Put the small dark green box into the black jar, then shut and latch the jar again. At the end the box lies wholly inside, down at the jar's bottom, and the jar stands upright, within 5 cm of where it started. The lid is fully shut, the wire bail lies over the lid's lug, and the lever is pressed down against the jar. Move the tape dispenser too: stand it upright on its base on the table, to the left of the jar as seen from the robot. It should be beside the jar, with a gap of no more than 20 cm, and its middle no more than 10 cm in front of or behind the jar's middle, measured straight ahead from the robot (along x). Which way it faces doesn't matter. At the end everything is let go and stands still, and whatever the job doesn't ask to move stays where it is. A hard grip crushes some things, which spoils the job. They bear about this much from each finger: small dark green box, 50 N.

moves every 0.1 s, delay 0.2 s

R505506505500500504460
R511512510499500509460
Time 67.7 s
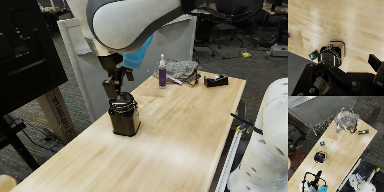C535 R486577362514596523468527409085e591490312

R524526522498500519462
R538537531497500528472
R547541535497500533481
R552541533498501535490
R546533524499500530500
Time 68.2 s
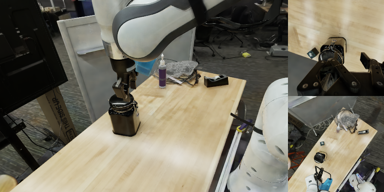C535 R490587372494598520463516408045e599491311

R538526516499500525500
R526516509500499519500
R517510506500499515500
R508503501500499510500
R503499498500499506500
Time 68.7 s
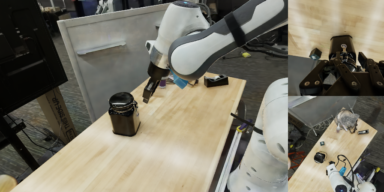C535 R503599382467593517459502409044e614495308

R499497497500498504500
R498496497500498503500
R498497498500498503500
R498497498500499503500
R499497498
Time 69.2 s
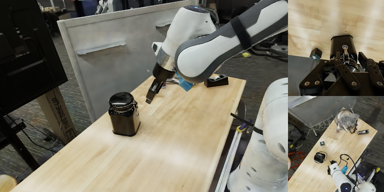C535 R504599382464592517459501409044e616496308

R500498498
hold
hold
hold
hold
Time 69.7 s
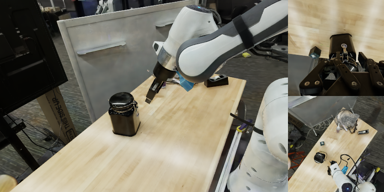C535 R504598381461591517460500408044e617496308

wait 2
R495511503
R490521505501500501500
R482539509
R476555512501500501500
R474560514
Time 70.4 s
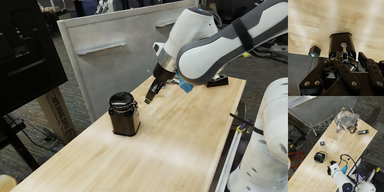C535 R502601381459589518460500409044e613495312

R474560516
R476553517
R476544519501500497500
R478533519502500497500
R481526518502500498500
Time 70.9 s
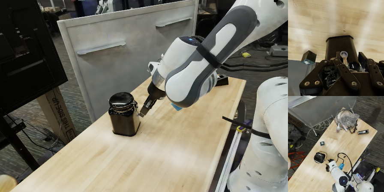C535 R495620383457589517459497409044e595490328

R486515515502500498500
R489508512
R492502510
R493499509
R494498508
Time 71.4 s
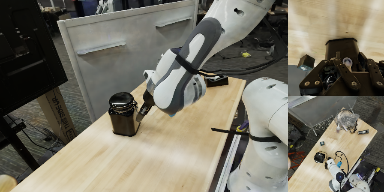C535 R492627385458589517459498409044e584491336

R495498507
R496499506
R497501504
R498501501
hold
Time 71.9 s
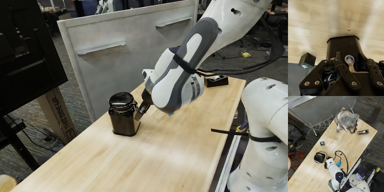C535 R491626387458589518459500409044e582491336

hold
hold
R500500498
R500500498
R500500498
R500500498
R500500498
R500500498
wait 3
R500499499500500500460
R500499499500500500460
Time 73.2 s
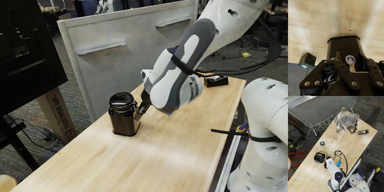C535 R490626387459589519459500409044e581491336

R500499500500500500460
R502499502500500500468
R503500502500501500476
R503500502500501500476
R502500502500501500476
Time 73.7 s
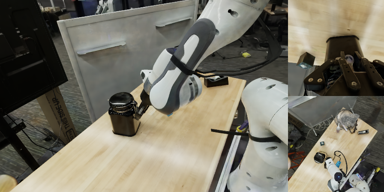C535 R490626386459589518460500408024e581491336

R502500502
R502500502
R502500502
R502500502
R504499500497500494490
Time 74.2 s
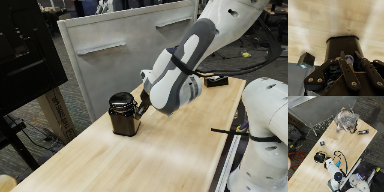C535 R490626386459589518460500408024e581491335

R506499498493499487490
R508498496490499480490
R509497496488499475490
R510496496488499473490
R508495496489499473490
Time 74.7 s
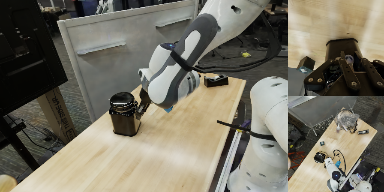C535 R493626386472595511460498408024e581490332

R506494497490499474490
R502494498490499474490
R499493500491499474490
R498493501491499474490
R497492502491498473490
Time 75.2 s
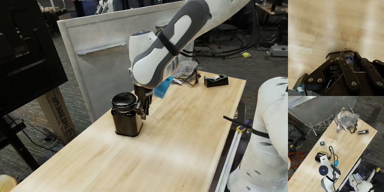C535 R499624383504600495459497409024e576491331

R497492502491498473490
R495492503491498474490
R494492503492498475490
R492495504495498482490
R491498504498498489490
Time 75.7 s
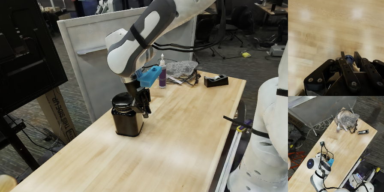C535 R502620382534592482459497409024e563494335

R489500505501499494518
R490500503502499497518
R490500503502499498518
R492501501501498498510
R489497502504498503500
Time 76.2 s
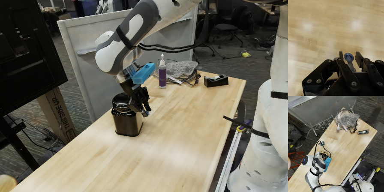C535 R500619383541589480459498409040e557496337

R485493504506499508500
R480487507509499514500
R478481509511499519500
R483480506510499519500
R488483503509499517500
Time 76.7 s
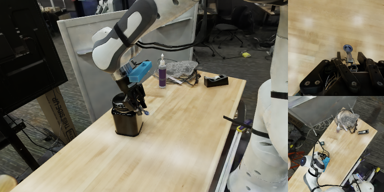C535 R494616386534593484460499409042e558496336

R495490500507499512500
R499496498505499508500
R501501497503499506500
R502503497503499504500
R502504497502499504500
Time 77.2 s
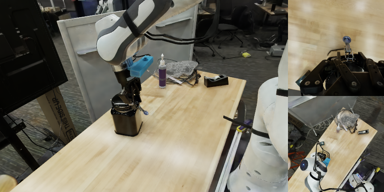C535 R490611387523597489460499408042e565493334

R502503497502499504500
R502502496502499503500
R502501497
R502500497
R501500498
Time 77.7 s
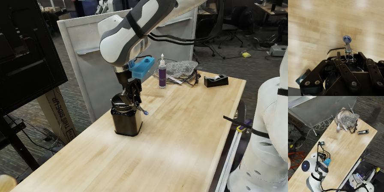C535 R490612387520598491461500408042e567493333

hold
hold
hold
hold
hold
hold
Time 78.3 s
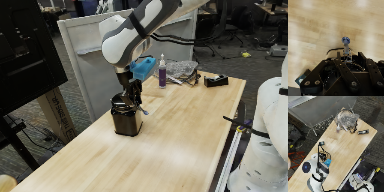C535 R491612386519598492461500408042e568492333

hold
hold
R500500501500500500460
R500500501500500500460
R500500501500500500462
R499500501500500500471
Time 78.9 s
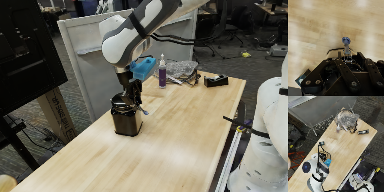C535 R491612386519598492461500408029e568492333

R498500500500500500479
R498500500500500500480
R499500500500500500480
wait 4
R500497499500500502490
R502494498501500503490
R503492498504500509490
R504490497507500515490
R506489496510500521490
R509488495511500524490
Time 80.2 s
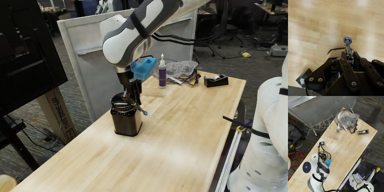C535 R490612387515599494461500408021e572492332

R512488494512500526490
R514489493513500527490
R514489493513500527490
R514490493513500527490
R514490493512500526490
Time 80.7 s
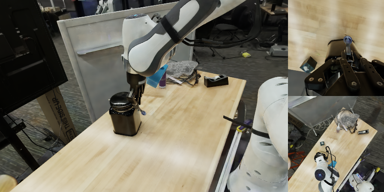C535 R490611386486599507461501408021e586490327

R514490494512500525490
R513490495509499518490
R511489497506499511490
R510490498504498506518
R508492499502498503518
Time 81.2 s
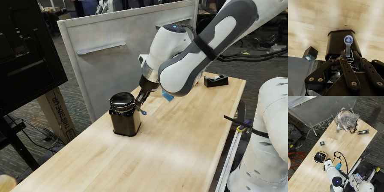C535 R492610385462591518459500409021e598490324

R507493500502498502518
R508495500502498502510
R508493501506491500523
R508491502511483499522
R507486503517473498519
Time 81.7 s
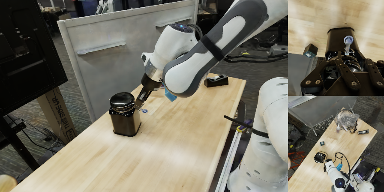C535 R493608384459589519461502408041e602491323

R506482503522465497510
R505480503524460497500
R503480501525458496500
R500485499525458494500
R496489498525458493500
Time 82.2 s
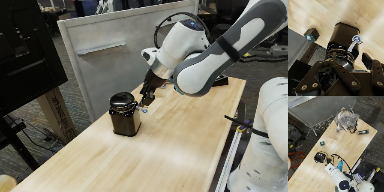C535 R495602387453585524503528404060e609493322

R493494498526458491500
R492498500526458490500
R491500501527458489500
R491500503527458489500
R488505506521467491500e489498523
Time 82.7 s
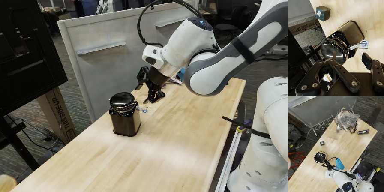C535 R494599386447581525552554434060e615495324

R485509509516476494500
R483512512509486496500
R483515515505493497500
R486513515503497497500
R488509514503499497500
